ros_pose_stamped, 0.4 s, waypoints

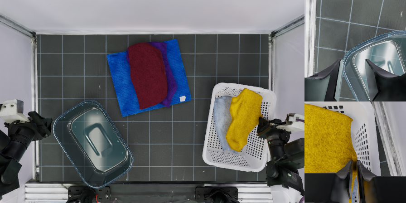R 373 -461 107, 76 -20 -62, -25 -97 0, 9. L 379 405 192, 59 9 -80, 17 -99 1, 42. Camera 462 1 807, -2 0 -100, 0 -100 0
right_pose: {position: {x: 0.3731, y: -0.4613, z: 0.1070}, orientation: {x: 0.894, y: -0.113, z: 0.430, w: 0.055}}
right_gripper: {position: 0.0091}
left_pose: {position: {x: 0.3787, y: 0.4049, z: 0.1918}, orientation: {x: -0.945, y: -0.080, z: -0.316, w: 0.022}}
left_gripper: {position: 0.0416}

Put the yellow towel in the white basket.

right_pose: {position: {x: 0.3730, y: -0.4787, z: 0.0890}, orientation: {x: 0.906, y: -0.111, z: 0.406, w: 0.047}}
right_gripper: {position: 0.0000}
left_pose: {position: {x: 0.3787, y: 0.4048, z: 0.1917}, orientation: {x: -0.945, y: -0.080, z: -0.316, w: 0.022}}
left_gripper: {position: 0.0430}
